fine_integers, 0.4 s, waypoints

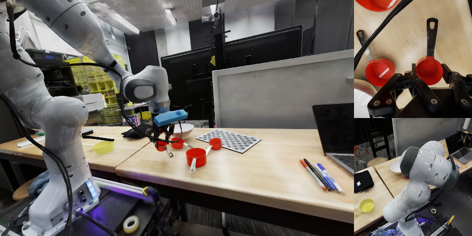R 271 -233 74, 12 15 -98, -82 57 -1, 53. Camera -273 -560 337, 90 38 -23, 36 -92 -13
27143,-23297,7400,-13766,26208,1185,5289

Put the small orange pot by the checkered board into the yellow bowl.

26771,-23548,8824,-13681,26491,1143,1314
